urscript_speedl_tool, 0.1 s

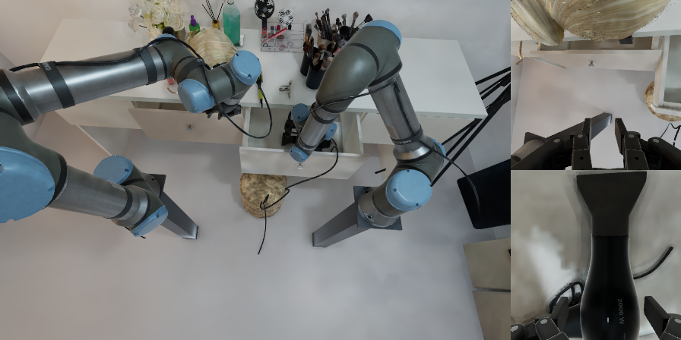R 292 1159 667, 30 95 13, 15 -18 97, 88. L -128 729 515, -36 91 22, 93 35 7, 32. Camera 935, 1 92 39, 100 -2 0

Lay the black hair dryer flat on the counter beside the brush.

speedl(in_tool([0.007, 0.008, 0.024, 0.02, -0.01, -0.04]), a=5) # right
rq_move(0) # right
speedl(in_tool([0.000, 0.000, 0.000, 0.00, 0.00, 0.00]), a=5) # left
rq_move(161) # left
